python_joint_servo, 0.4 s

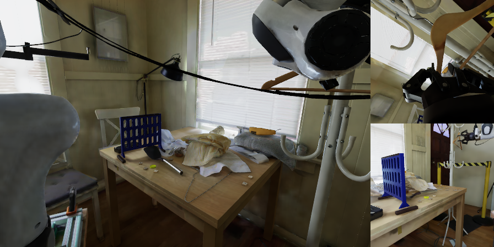R joints 92 -17 -102 -115 104 137 107, 721 -47 491, 83 56 0, 29 -43 -85, 48. Camera 168 -375 443, 41 88 -23, 91 -42 1
arm.servo_j([1.613, -0.295, -1.780, -2.013, 1.812, 2.390, 1.865])
arm.gripper.move(0.048)

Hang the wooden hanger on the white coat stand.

arm.servo_j([1.192, -0.190, -1.496, -2.138, 1.817, 2.231, 1.878])
arm.gripper.move(0.050)
